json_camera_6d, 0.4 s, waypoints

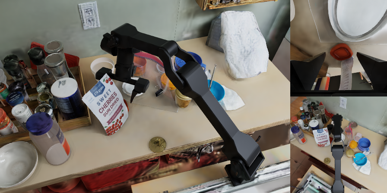R -92 1 876, -16 84 52, 94 28 -17, 84. Camera 712, 0 -64 -77
{"arm": {"position": [-0.092, 0.001, 0.876], "rotation": [0.287, -0.466, 0.837, 0.945, 0.282, -0.167], "gripper": 0.084}}

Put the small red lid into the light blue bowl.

{"arm": {"position": [-0.097, 0.031, 0.890], "rotation": [0.299, -0.426, 0.854, 0.946, 0.248, -0.208], "gripper": 0.085}}
